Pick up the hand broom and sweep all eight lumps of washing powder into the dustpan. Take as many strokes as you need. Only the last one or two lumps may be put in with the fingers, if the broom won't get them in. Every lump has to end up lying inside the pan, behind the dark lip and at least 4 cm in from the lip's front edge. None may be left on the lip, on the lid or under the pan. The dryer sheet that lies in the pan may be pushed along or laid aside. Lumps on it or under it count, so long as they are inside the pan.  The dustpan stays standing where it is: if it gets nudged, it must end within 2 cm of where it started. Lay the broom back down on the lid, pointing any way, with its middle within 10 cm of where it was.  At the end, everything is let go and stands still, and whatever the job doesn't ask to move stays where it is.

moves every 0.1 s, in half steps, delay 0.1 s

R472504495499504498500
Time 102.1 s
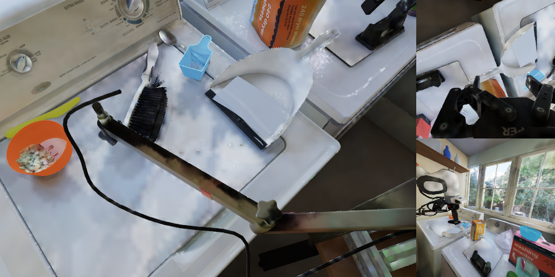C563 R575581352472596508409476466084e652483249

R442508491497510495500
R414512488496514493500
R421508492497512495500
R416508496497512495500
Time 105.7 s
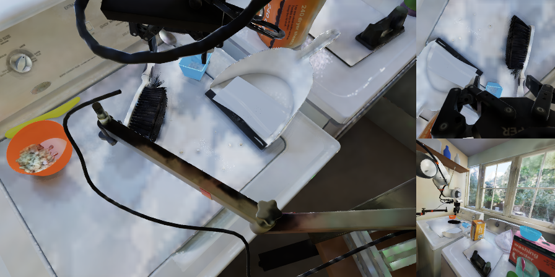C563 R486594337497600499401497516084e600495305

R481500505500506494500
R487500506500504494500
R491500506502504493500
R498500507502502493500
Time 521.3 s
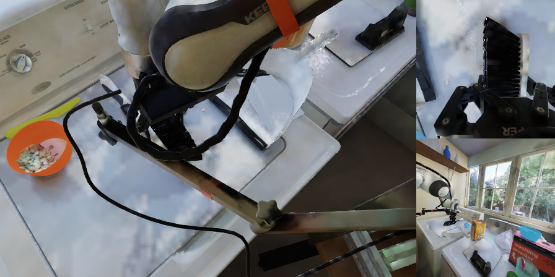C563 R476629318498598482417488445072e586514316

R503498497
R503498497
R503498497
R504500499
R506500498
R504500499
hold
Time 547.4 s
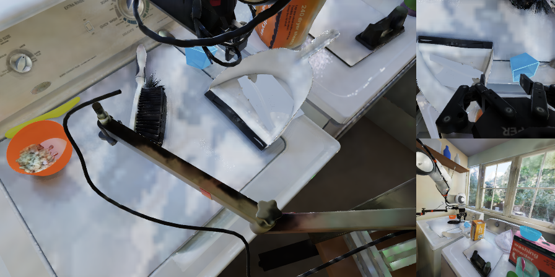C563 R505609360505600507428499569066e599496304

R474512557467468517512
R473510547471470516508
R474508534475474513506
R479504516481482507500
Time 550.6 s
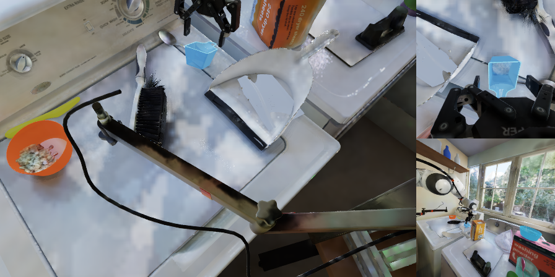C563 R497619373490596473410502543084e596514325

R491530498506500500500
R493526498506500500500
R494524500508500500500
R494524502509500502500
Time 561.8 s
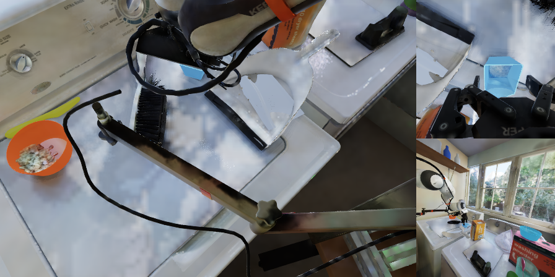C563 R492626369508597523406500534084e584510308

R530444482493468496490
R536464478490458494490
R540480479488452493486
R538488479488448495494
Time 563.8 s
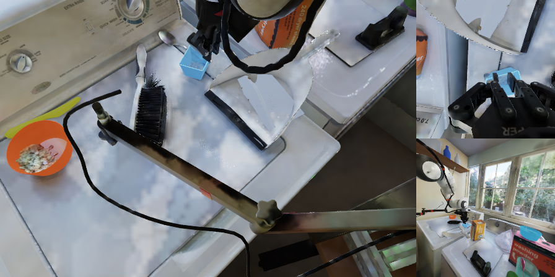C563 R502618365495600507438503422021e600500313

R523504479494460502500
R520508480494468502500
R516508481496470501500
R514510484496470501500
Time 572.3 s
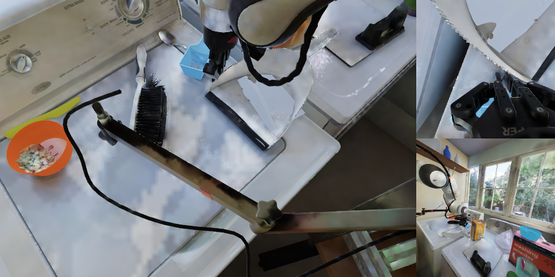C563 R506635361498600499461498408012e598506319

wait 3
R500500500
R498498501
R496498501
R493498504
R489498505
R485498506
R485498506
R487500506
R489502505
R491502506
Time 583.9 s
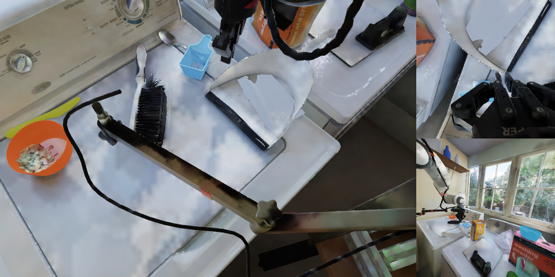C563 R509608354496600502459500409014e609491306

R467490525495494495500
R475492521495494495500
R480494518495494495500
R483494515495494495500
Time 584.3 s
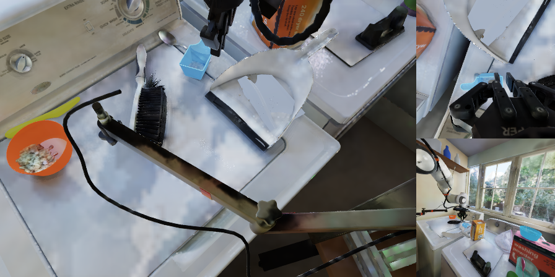C563 R505607357496600501459499409016e606494309

R487494512497494495500
R487494512497494495500
R487494512497494495500
R492496508495496495500
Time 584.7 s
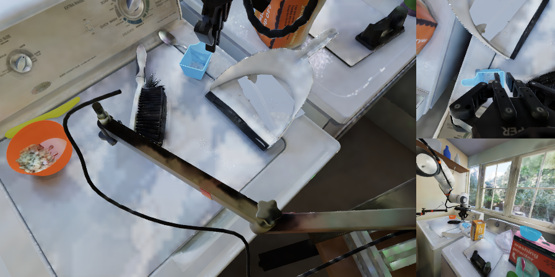C563 R502606360496600501460500409016e605496311

R495498505495496497500
R501500502495496497500
R502500499497494495500
R504498499497494495500
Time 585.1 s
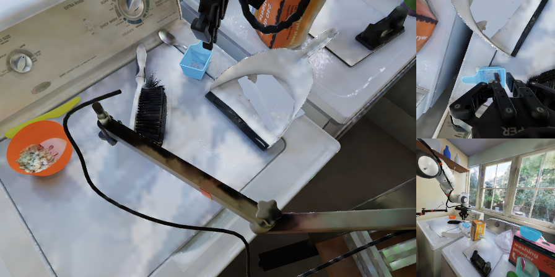C563 R501606361496600501459499409016e604497312

R504498499497494497500
R502498499497496497500
hold
hold
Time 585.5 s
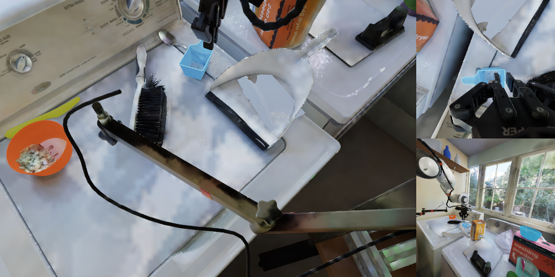C563 R501606361498600500461499408016e604497312

hold
hold
hold
hold
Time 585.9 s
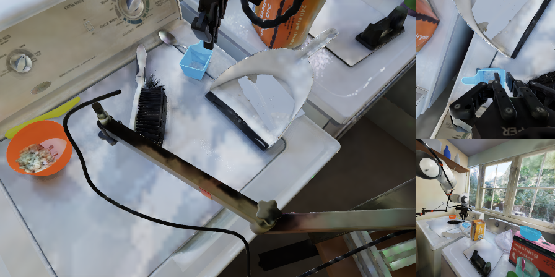C563 R501606361499600500462499408016e603498312

hold
R505522497
R510546497498502499500
R514568496499502496500
R514582496
R510582497
R504576499504502501500
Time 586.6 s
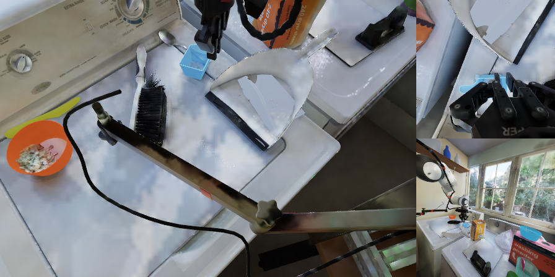C563 R503614360502600497461498408016e601500314

R502552501505504503500
R499542502505504503500
R499536502507504502500
R499534502507504502500
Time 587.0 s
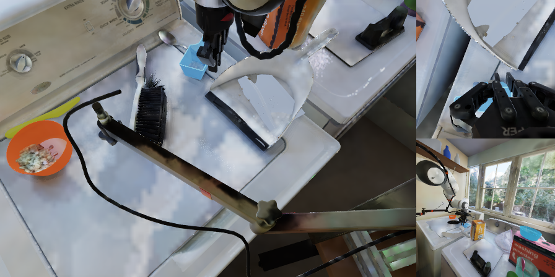C563 R504623360503600496462497408016e599503317

R496526501507504504500
R496524501507504504500
R499522502507504504500
R501524502507504504500
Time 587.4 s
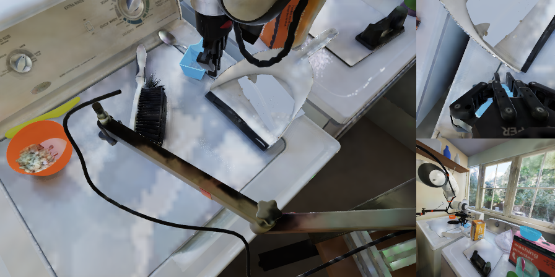C563 R504627360503600496462497408016e598505318

R500524500505504505500
R500526500505504503500
R498524501505504503500
R498516501507504502500
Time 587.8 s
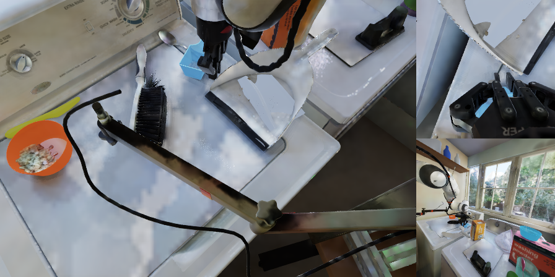C563 R504630359503600496462497408016e597506318

R496510501507504504500
R495506503507504504500
R497504503505504505500
R497504503505504505500
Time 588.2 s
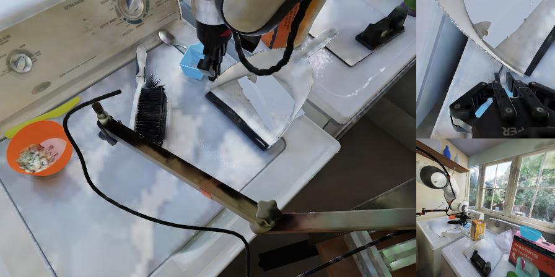C563 R504631359503600496462497408016e597506319

R497504503505504505500
R500504500505504503500
R504502499
R504500499
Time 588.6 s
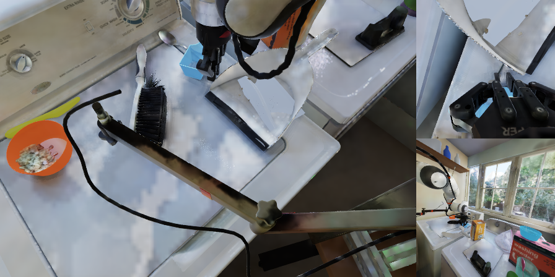C563 R503632360501600498460499408016e597506319

R504496499
R504494499
R504494499
R504494499
R504494499
R504494499
R504496499
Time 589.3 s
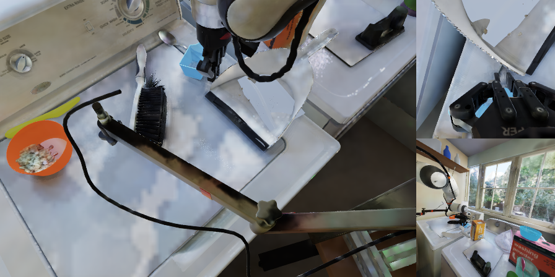C563 R503632360501600499460499408016e597506319

hold
hold
hold
hold
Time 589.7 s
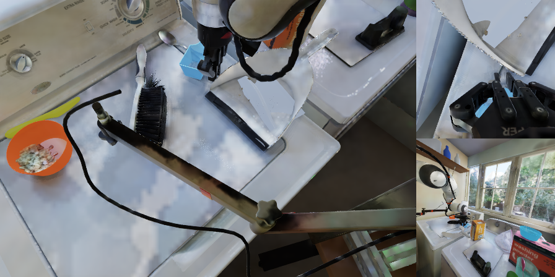C563 R504631360501600499460499408016e597506318

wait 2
R498506501500500500493
R498512501500500500493
R498516501500500500494
R496518501
R494520502
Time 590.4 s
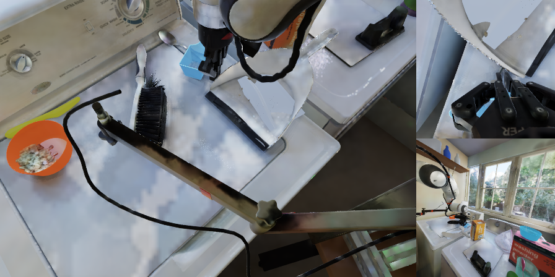C563 R505632359501600499460499408010e597506318

R495522503
R493520504
R491520506
R491516506
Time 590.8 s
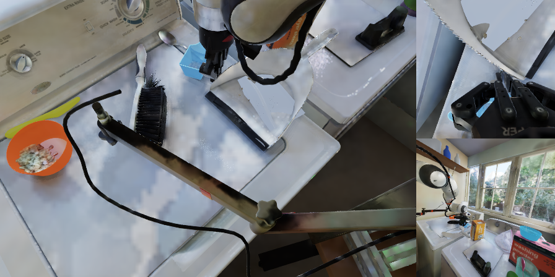C563 R505633359502600499460500408010e597506318

R491516506
R491514506
R491514506
R491514506
R493510504
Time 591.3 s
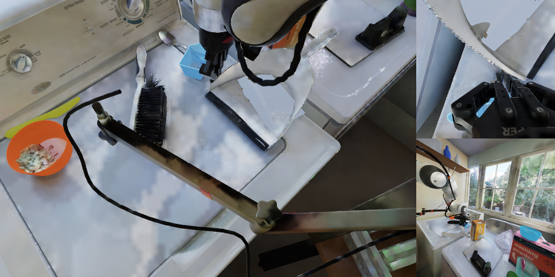C563 R505634359501600499460499408010e597506319

R493504504
R493502504
R494502502
R496502501
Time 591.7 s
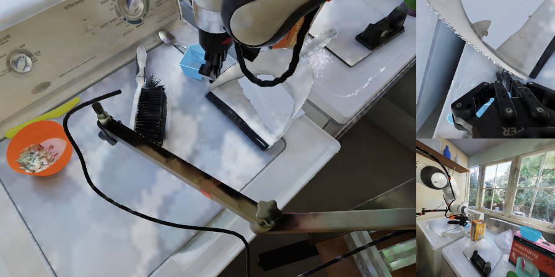C563 R504634360501600499460499408010e597507319

hold
hold
hold
hold
R501502498499500498490
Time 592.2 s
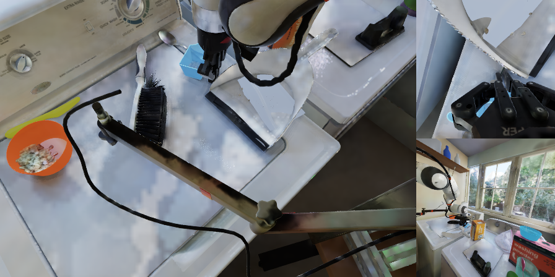C563 R504634360501600499460499408010e596507319

R501502498499500498490
R501502498499500498492
R504502499
R504502499
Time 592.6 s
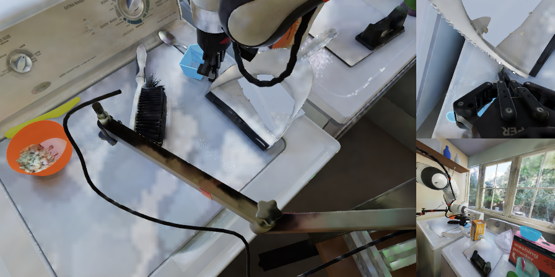C563 R503634360501600499460500408002e596507319

R504502499
R504502499
R504502499
R504502499
R504502499
R504490499
R504476499
R503450497
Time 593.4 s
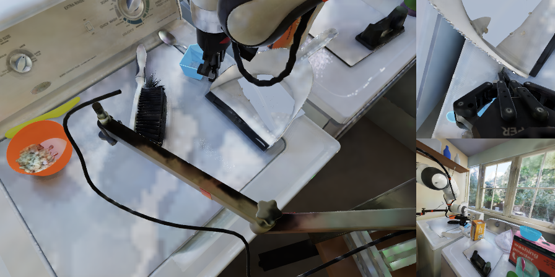C563 R504634360501600499460500408002e596507319

R501422498
R501396496
R504378491
R525394470
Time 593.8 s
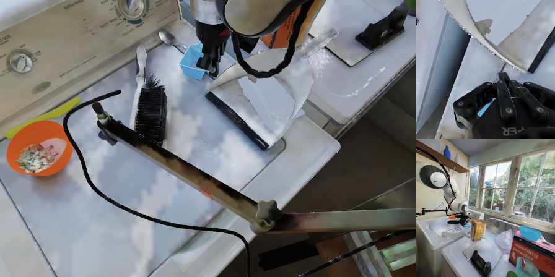C563 R504628361503600500459501409002e597505318

R550416455497498505498
R573454439495498503498
R591484430495496503498
R579494441497496505498
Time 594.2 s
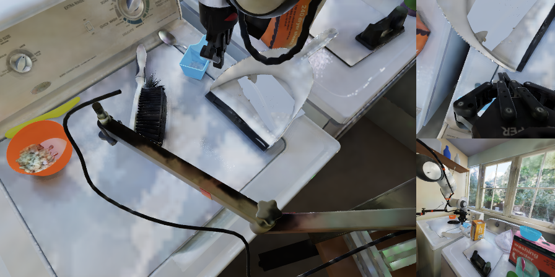C563 R508620357504600500458501409002e601499313

R572510443498496507498
R566518445500496508498
R557518450500496508498
R553512451500498508498
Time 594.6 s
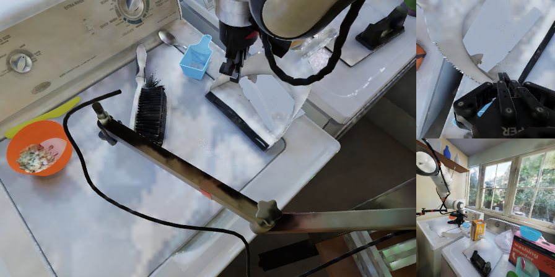C563 R517624350505600499459501409002e605495310

R548504456500498508498
R543496461500500508498
R535488468500500508498
R530484471503500510498
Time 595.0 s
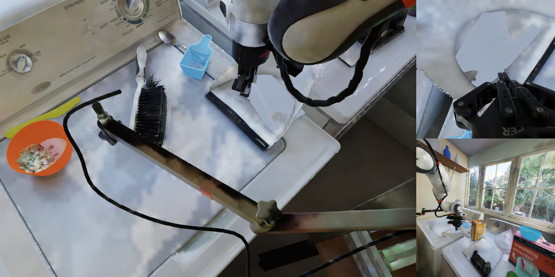C563 R523629344505600498460500408002e607493308

R526482474503502510498
R524482475502502508498
R523482477500502508498
R521480478500502508498
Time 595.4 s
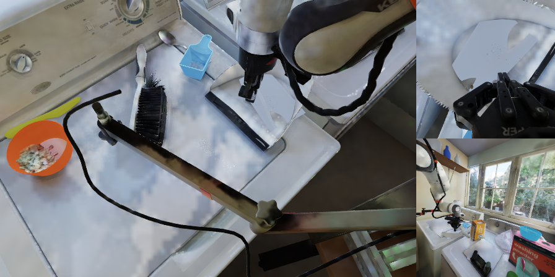C563 R525630342505600498461500408002e608492306

R521482478500502508498
R523484477502502508498
R520484480502502508498
R515482486502502508498
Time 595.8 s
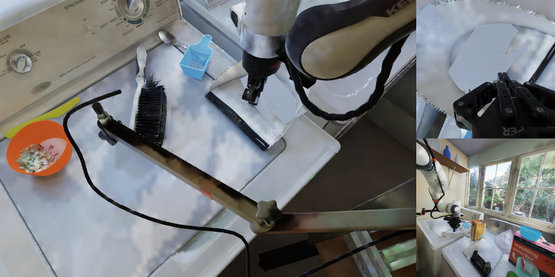C563 R527631340504600498461500408002e609491305

R513482486500502506498
R511482489500502506498
R510482489500502506498
R510482491500502506498
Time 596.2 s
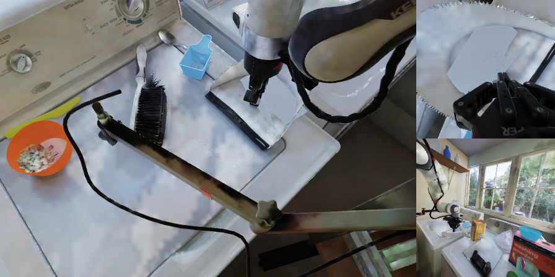C563 R528631339504600498461500408002e609490305

R509484494502500506498
R507486496
R504490499
R500494500
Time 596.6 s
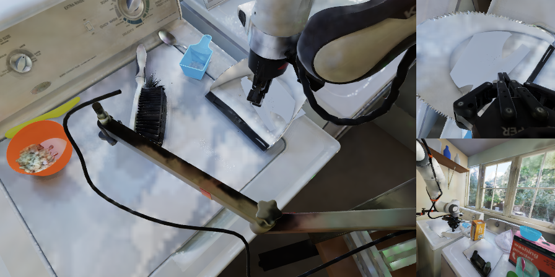C563 R529629338502600499459499409002e611489303

hold
R497502503
R496504501
R496504501
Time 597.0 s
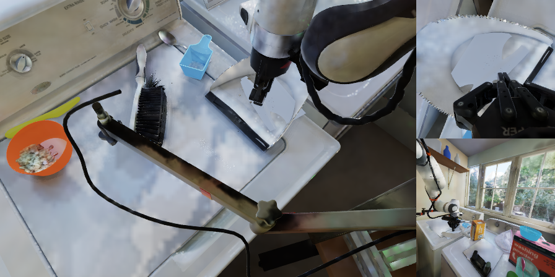C563 R529628338501600499460500408002e612488302

R496504501
R496504501
R496504501
R496504501
R496504501
R496504501
R496504501
R496502501
R497502503
R497500503
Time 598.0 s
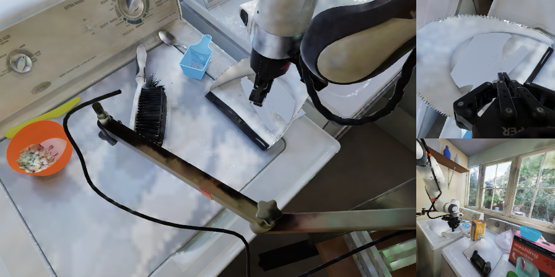C563 R529628338501600499460499408002e612488302

hold
R499500502500500500514
R500500500500500500512
R502500499500500500511
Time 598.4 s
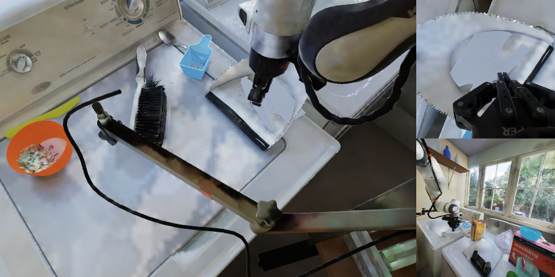C563 R528628338501600499460499408007e611489302

hold
hold
hold
hold
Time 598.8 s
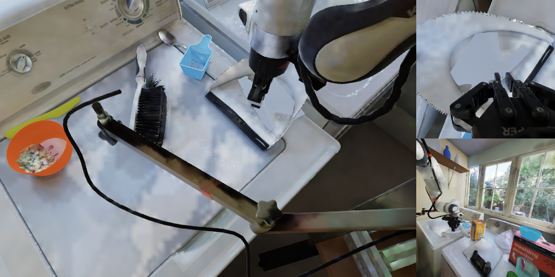C563 R528628338501600499460499408014e612488302

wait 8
R498454501
R494408502
R475374509502500499519
R460356515503500497519
R445376519503500495540
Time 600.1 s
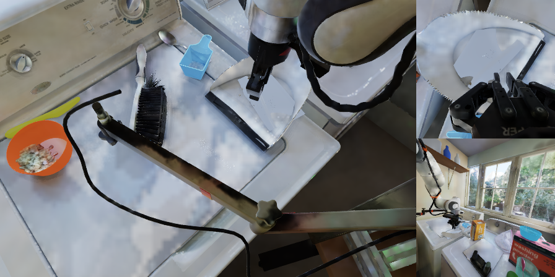C563 R526619339499600498460498408021e614486299

R435404522501500496533
R432434524499500496524
R445460519497502495516
R447474518497502495533
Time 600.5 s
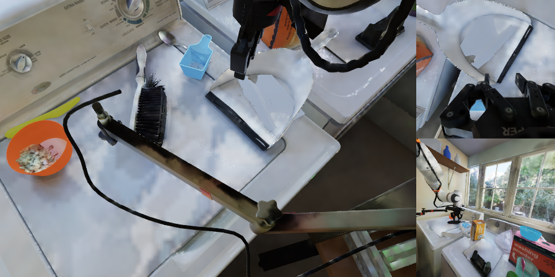C563 R517604343498600500461499408055e615485296

R450482515497502495525
R452482515498502494524
R459484515500502494515
R464484514502502491506
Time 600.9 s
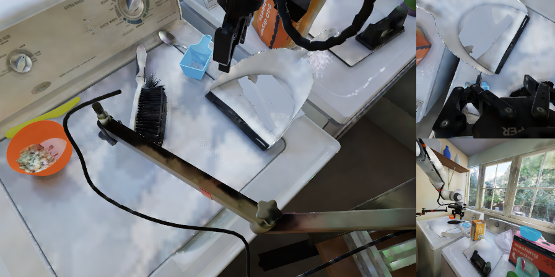C563 R511600345497600498461497408081e612487300

R471488514502502491500
R475488513502504493500
R476490513504504493500
R480490512504504493500
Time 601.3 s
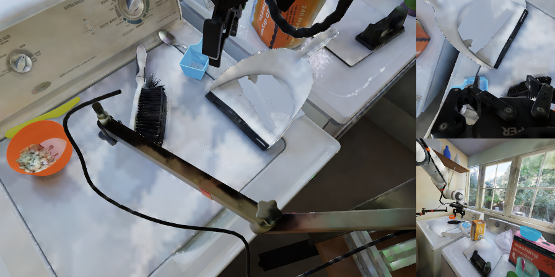C563 R507598346498600497462496408084e610489302

R480490512504504493500
R484492509504504493500
R490496509504504493500
R494498508504506493500
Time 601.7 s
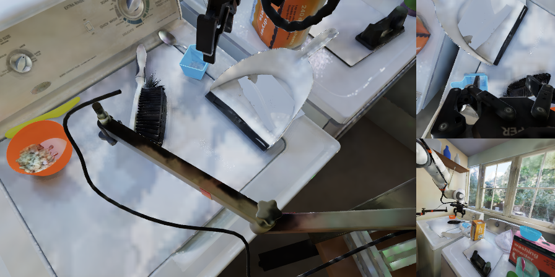C563 R504597347497600497462496408084e609490303

R498500507504506493500
R498500507504506493500
R500500506504504493500
R497500503502504493500
